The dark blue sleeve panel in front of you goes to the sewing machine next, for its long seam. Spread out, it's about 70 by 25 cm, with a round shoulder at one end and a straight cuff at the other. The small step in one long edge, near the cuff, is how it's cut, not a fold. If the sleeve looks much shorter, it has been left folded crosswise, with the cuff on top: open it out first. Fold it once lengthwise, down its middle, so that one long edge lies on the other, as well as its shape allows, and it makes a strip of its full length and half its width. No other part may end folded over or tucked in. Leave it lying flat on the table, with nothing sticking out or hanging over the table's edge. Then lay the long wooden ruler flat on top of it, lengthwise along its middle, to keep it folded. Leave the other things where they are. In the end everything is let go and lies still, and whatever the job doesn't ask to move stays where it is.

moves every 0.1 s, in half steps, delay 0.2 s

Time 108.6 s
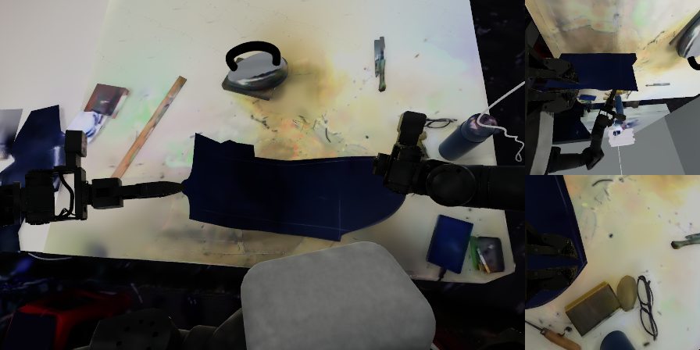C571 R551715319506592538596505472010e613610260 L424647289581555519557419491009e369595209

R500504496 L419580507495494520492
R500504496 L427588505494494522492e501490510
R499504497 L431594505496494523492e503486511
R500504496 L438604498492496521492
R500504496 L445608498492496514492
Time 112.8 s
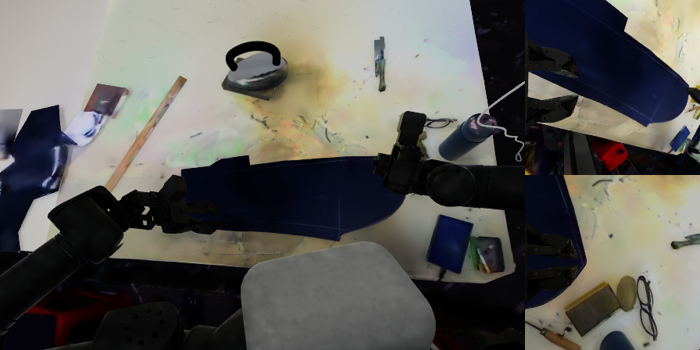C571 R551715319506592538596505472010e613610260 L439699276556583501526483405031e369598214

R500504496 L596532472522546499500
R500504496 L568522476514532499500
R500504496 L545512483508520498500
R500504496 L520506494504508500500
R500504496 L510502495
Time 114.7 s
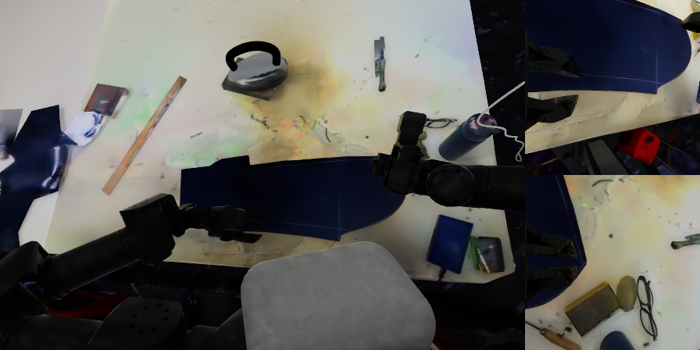C571 R551715319506592538596505472010e613610260 L460714272554584495491500400031e369614228

R500504496 L497506498499500502477
R500504496 L493502503501498503492
R500504496 L493500503499498502492
R500504496 L493500503500498500492
R500504496 L493502503
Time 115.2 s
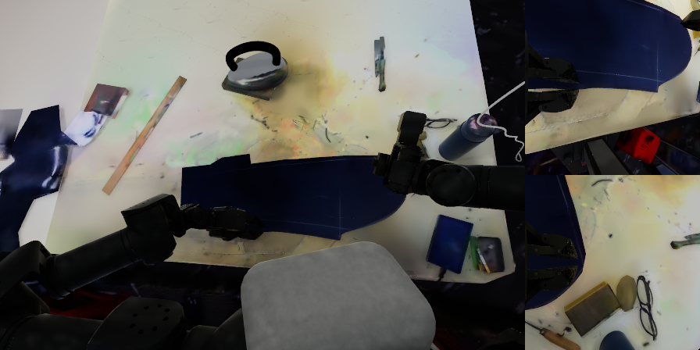C571 R551715319506592538596505472010e613610260 L461714271555584494491500400009e369615228

R500504496 L493502503
R500504496 L495502501
R500504496 L495502501
R500504496 L496502502
R500504496 L496502502
R500504496
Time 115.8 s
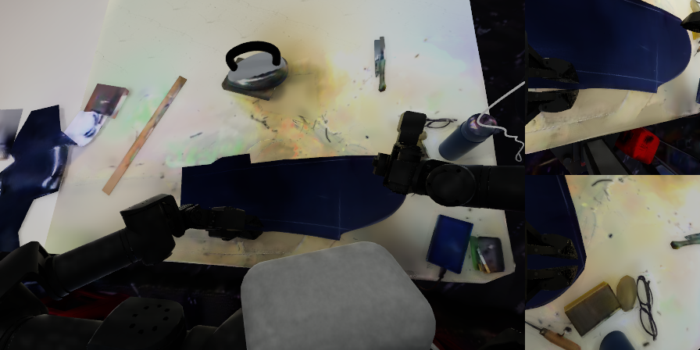C571 R551715319506592538596505472010e613610260 L460714271555583495491500400009e369614228

R500504496
R500504496
R500504496
R500504496 L499486502
R500504496 L499470502497500501492
R500504496 L501432510495502501492
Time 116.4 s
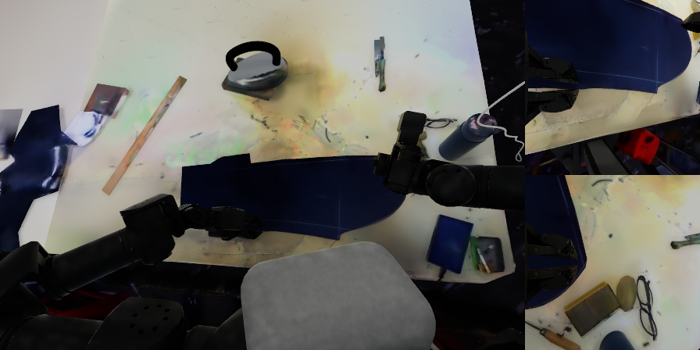C571 R551715319506592538596505472010e613610260 L460713272555584495491499400009e369614228

R500504496 L502404520493502500492
R503504495 L504392547493502500492
R503504495 L507394565493502500492
R503504495 L513408592496500500492
R503504495 L516420605496500500492
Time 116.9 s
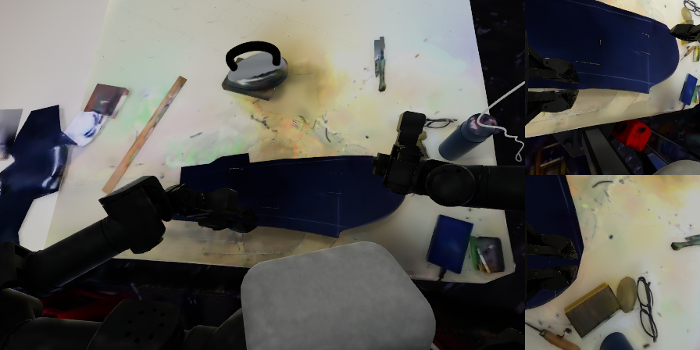C571 R550715319506592538596505473010e613610260 L460693277553583485491488401009e370613232

R503504495 L520444617494502499492
R503504495 L524462624494502499492
R503504495 L525492622491500499492
R503504495 L522514618489500498492e574558594
R503504495 L520544606489502498492e577554581
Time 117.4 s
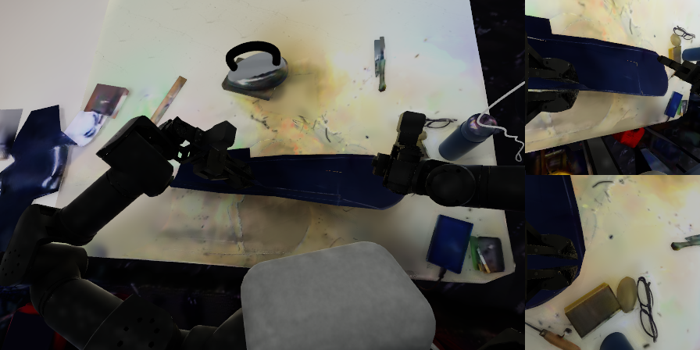C571 R550715319506592538596505473010e613610260 L462682305552583479491480402009e380626252

R503504495 L521562597489500498492
R503504495 L515582577488500500492
R503504495 L512590566488500500492
R503504495 L508582542490500501492
R502504497 L504570524493500500492
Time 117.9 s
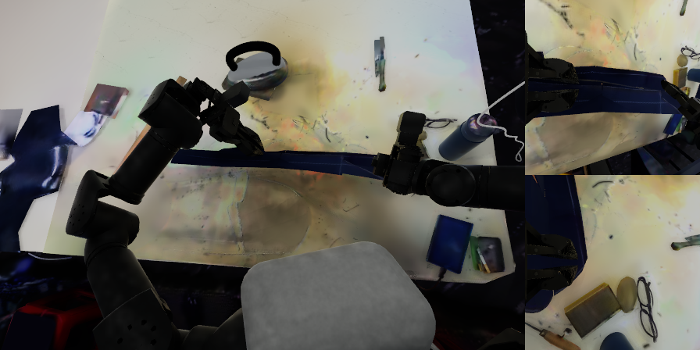C571 R550715319506592538596505473010e613610260 L465698328552580470490470405009e397636269

R502504497 L500556507495502501491
R502504497 L500552500493502503491
R502504497 L500538493495502504517
R502504497 L497526489497500505517
R502504497 L497518489498500503514e497494501
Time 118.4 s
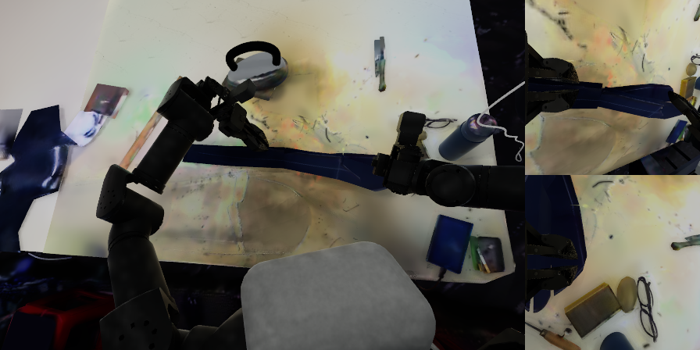C571 R550715319506592538596505473009e613610260 L466708333553578467491467406015e406639274

R502504497 L499516490499502502507e496492502
R502504497 L498512492
R502504497 L498512492
R502504497 L497510493
R502504497 L499510495
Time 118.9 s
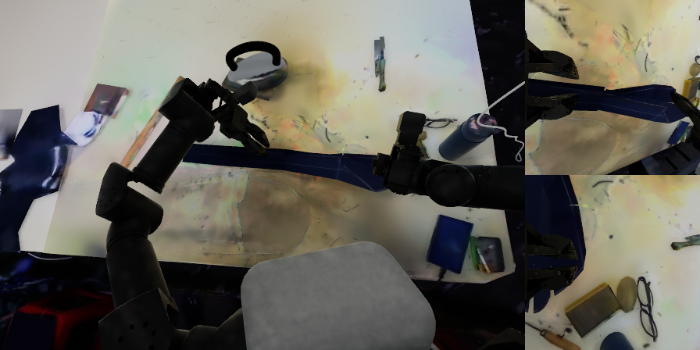C571 R550715319506592538596505473009e613610260 L466709332553578467491466406026e406639274

R502504497 L499510495
R502504497 L499510495
R502504497 L499510495
R502504497 L499510495
R502504497 L499502495
R502504497 L499496495
R502504497 L499488495
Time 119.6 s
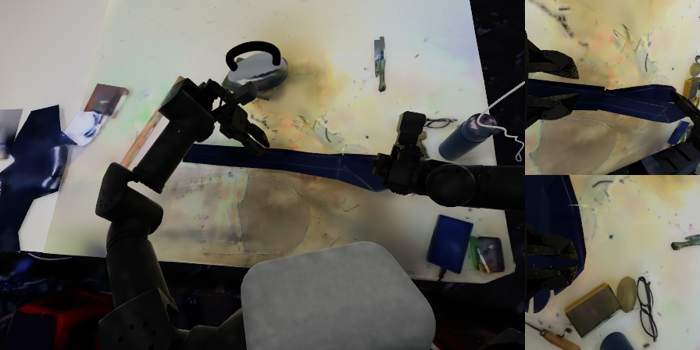C571 R550715319506592538596505473009e613610260 L466709332553578467491466406026e406638274

R502504497 L499484497
R502504497 L500482500
R502504497 L502480501
R502504497 L503472499
R502504497 L504466500e490474505
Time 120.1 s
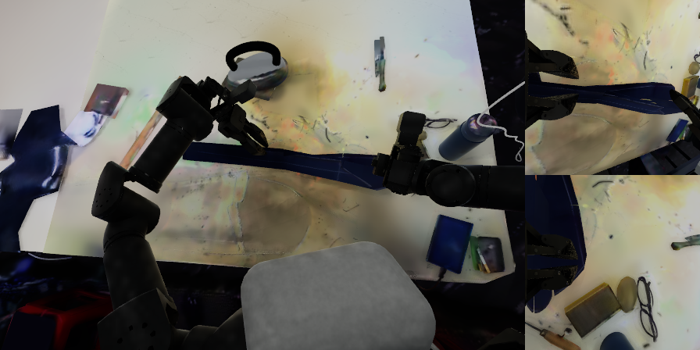C571 R550715319506592538596505473009e613610260 L465706331552578466491465407026e405636274

R502504497 L506460501e490470505
R502504497 L502458504
R502504497 L504462500
R502504497 L507466500
R502504497 L507478500
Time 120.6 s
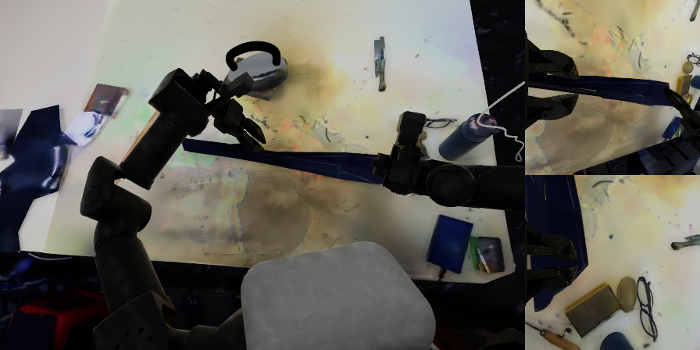C571 R550715319506592538596505473009e613610260 L465698332552579466492465407026e403632275

R502504497 L507488500
R502504497 L505494499
R502504497 L507494500
R502504497 L507494500
R502504497 L507494500
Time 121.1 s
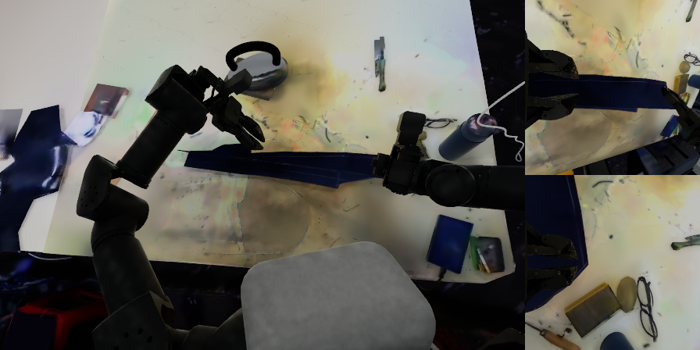C571 R550715319506592538596505473009e613610260 L465696332552579466492466406026e402631275

R502504497 L505494499
R502504497 L505496499
R502504497 L503498499
R502504497
R502504497
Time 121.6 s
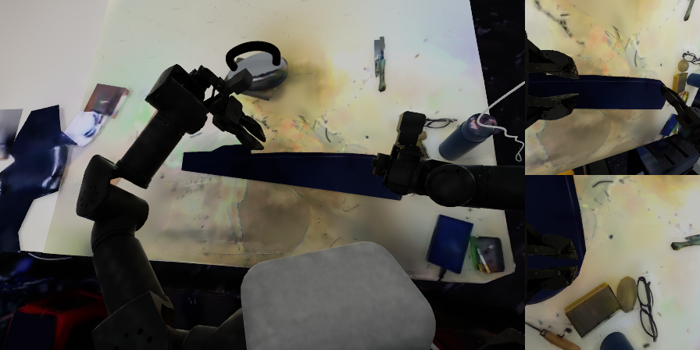C571 R550715319506592538596505473009e613610260 L465695331552579466491466406026e401632274

R502504497 L509506501507500500500
R502504497 L518514501514498499500
R502504497 L536536498529494499506
R502504497 L551552496542492497506
R502504497 L552560487536496498507
R502504497 L544564485528496500500
R502504497 L525556489514498499500
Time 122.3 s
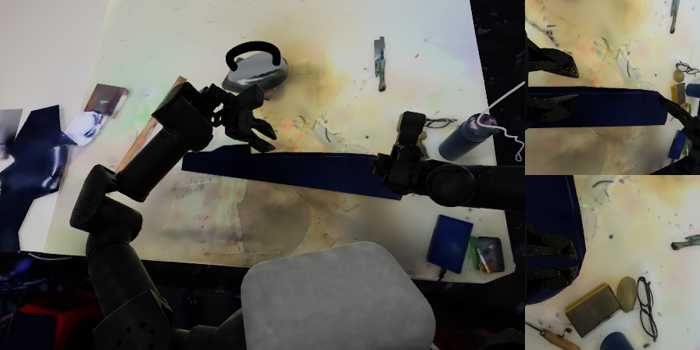C571 R550715319506592538596505473009e613610260 L476704333554583492495494400031e397636269

R502504497 L509544489
R502504497 L497532501
R502504497 L499528497
R502504497 L498518499499500502466
R502504497 L498512499499500502466
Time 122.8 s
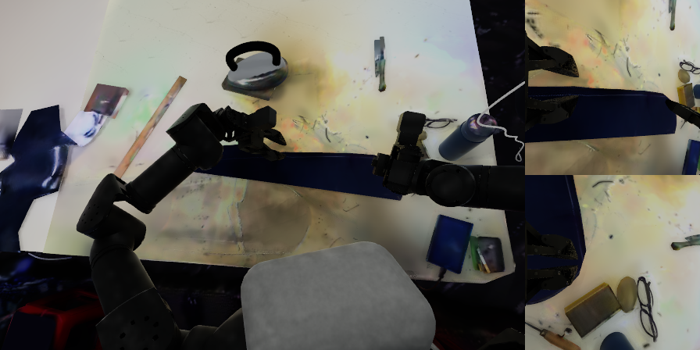C571 R550715319506592538596505473009e613610260 L480713332555583497495500400029e396640266

R502504497 L498508499499500502476
R502504497 L497506501501498503491
R502504497 L496504500502498501491
R502504497 L498504499500500500491
R502504497 L498504499
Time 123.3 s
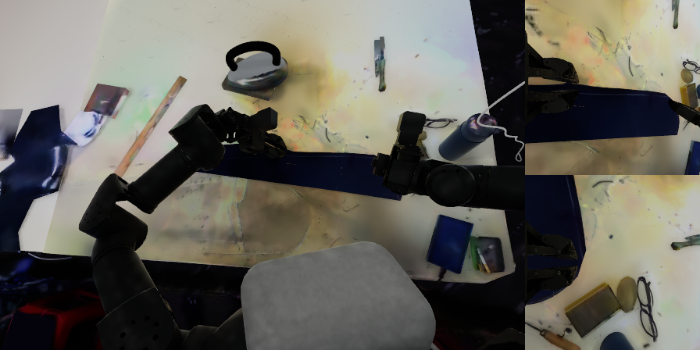C571 R550715319506592538596505473009e613610260 L480713332555584498496500400010e396641266

R502504497 L497504501
R502504497
R502504497
R503488495
R502472492
R504440481502496501500
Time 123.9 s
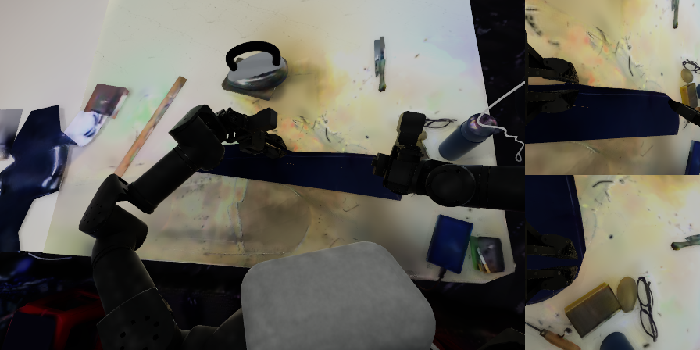C571 R551715318506593537596505472009e615609257 L480714332555584497495500400010e396641266

R506412475505490503500
R516406447509476508500
R527410420513466510500
R538416406513464510500
R537414411513462513500
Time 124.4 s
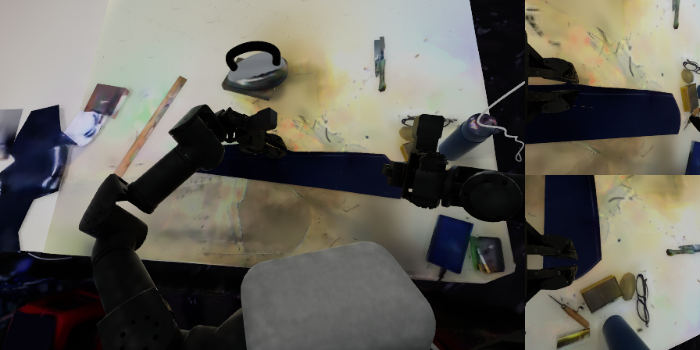C571 R555698304497592540599508489009e624607238 L479714332555584497496500400010e396641266

R546414420515462514500 L499486495504500500491
R556412431518462513500 L499472490509500501491
R570416442522454513500 L499452486513502498491
R581422451524448514500 L502438485516502496491
R594426456524446514500 L500430477520502498491
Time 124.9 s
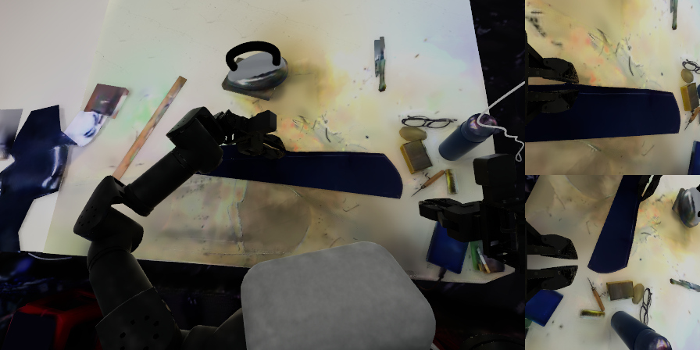C571 R566680279469586540593519532009e630621195 L479710331554584502496505400010e392639263

R600424450523440516500e444520380 L498426468522502499491
R614422426520428517500e441468357 L496420467523502497491
R637418396519414516500e443448358 L494418468523502497491
R638426375513412505500e451448380 L491416476523500497491
R636444355508412495500e459448401 L490416482522500499491
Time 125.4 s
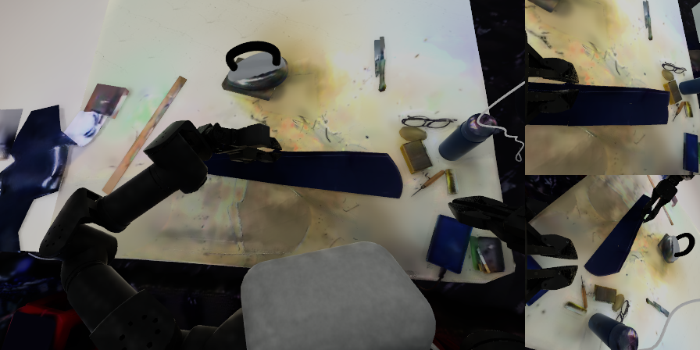C571 R575669281448572546580523555009e623631179 L477693324555582517496523403010e383632255

R617470351499424486500e469452423 L486414492522502499491
R593494365491442480500e477460444 L487412499520502498491e476474469
R564506401489464484500e486472466 L483410509515500498491e485478479
R527504463494490494500 L484414511510500499491
R505498496 L480416521507500500491
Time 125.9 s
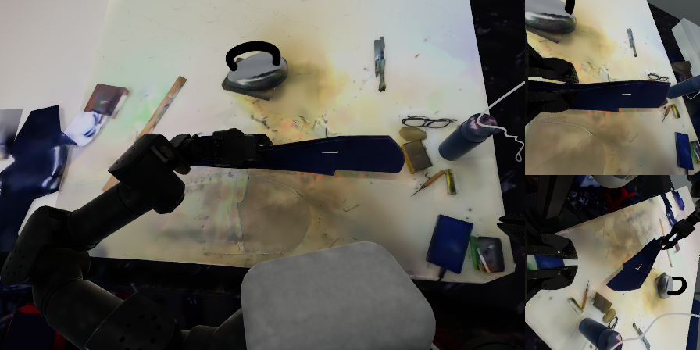C571 R591662264435571526554520582009e618626167 L473673322556577530496538408010e376624247

R503496502 L482414526507502500491
R503496502 L481414531
R502496501 L483412532
R502496501 L491428527
L495446520
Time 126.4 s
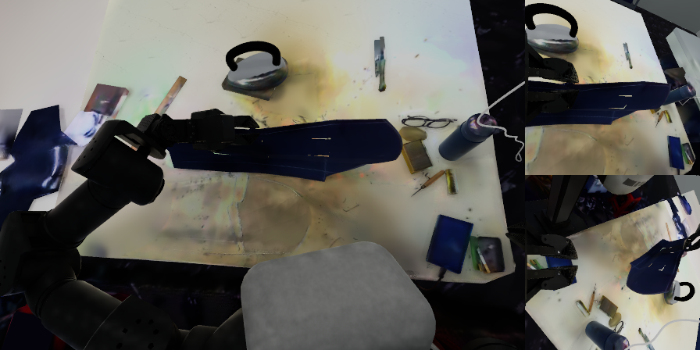C571 R592662263435572525553520582009e618624166 L468655327556577531495540409010e376620248

L499470509
L501484505
L503492502
L503492499
L503492499
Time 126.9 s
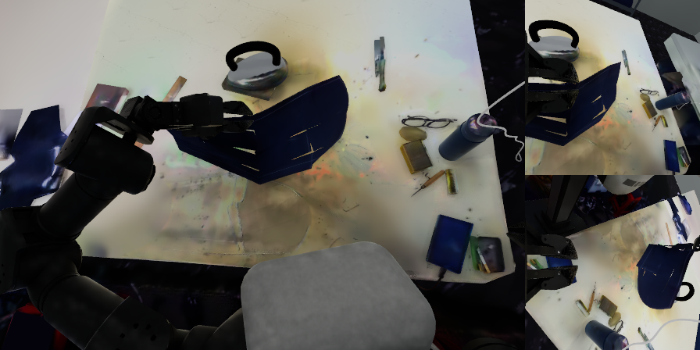C571 R592662263435572525553520582009e618624166 L467649330556577532496541409010e377619250

L503492499
L503494499
hold
hold
hold
